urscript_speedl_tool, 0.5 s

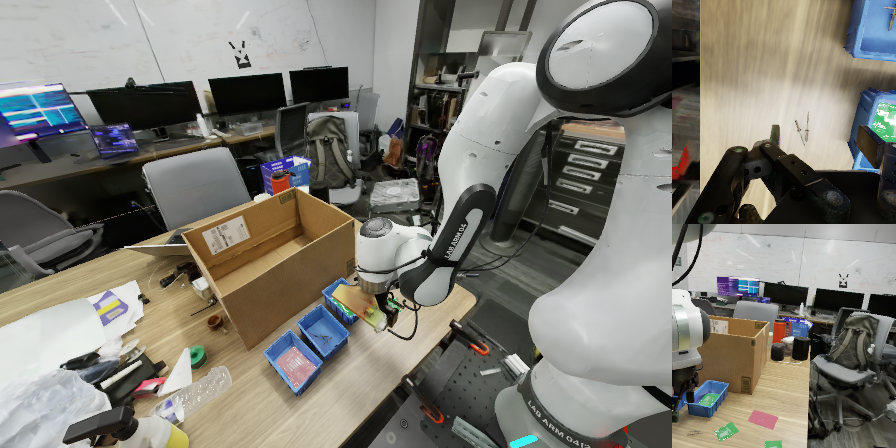R 75 661 420, 1 100 0, -73 1 69, 70. Camera 738, -3 59 81, 100 5 0

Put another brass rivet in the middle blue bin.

speedl(in_tool([0.001, 0.000, 0.017, 0.00, 0.00, 0.00]), a=5)
rq_move(199)
